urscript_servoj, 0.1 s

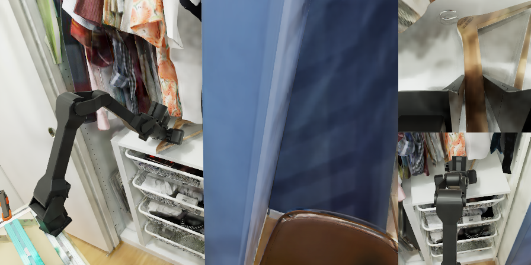R joints -13 123 69 11 -11 -10, 521 -84 23, 74 3 -68, 4 -100 0, 22. Camera -246 -594 674, 74 35 -57, 41 -91 -2
servoj([-0.2235, 2.1486, 1.1995, 0.1882, -0.1987, -0.1783])
rq_move(189)

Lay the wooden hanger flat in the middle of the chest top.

servoj([-0.1913, 2.2179, 1.2881, 0.1733, -0.1862, -0.1603])
rq_move(255)
